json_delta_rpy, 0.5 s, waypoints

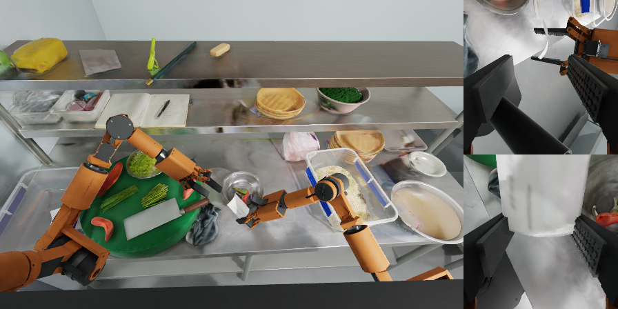R 415 -66 133, 22 56 -80, 88 -46 -9, 51. L 439 38 250, -15 -69 -71, -16 -69 71, 52. Base. Camera 58 1 853, 66 -4 -75, -3 -100 2

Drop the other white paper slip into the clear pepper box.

{"right": {"position": {"x": 10.2, "y": 33.8, "z": 21.2}, "rotation": {"roll": 5.3, "pitch": -8.0, "yaw": 13.8}, "grip": 0.56}, "left": {"position": {"x": -2.0, "y": -15.1, "z": -13.5}, "rotation": {"roll": -0.1, "pitch": -0.1, "yaw": 0.1}, "grip": 0.74}, "base": {"forward": -0.1, "left": 0.0, "turn_left": 0.0}}
